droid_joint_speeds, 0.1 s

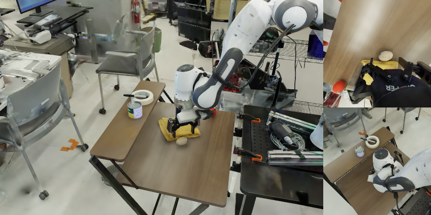R joints 4 42 1 -111 -3 153 62, 598 63 54, -2 0 -100, 80 60 -2, 89. Camera 393 1059 882, 25 -80 -55, -95 -30 0

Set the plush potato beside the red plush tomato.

[0.00, 0.15, -0.01, 0.10, 0.00, 0.05, -0.01, 0.00]
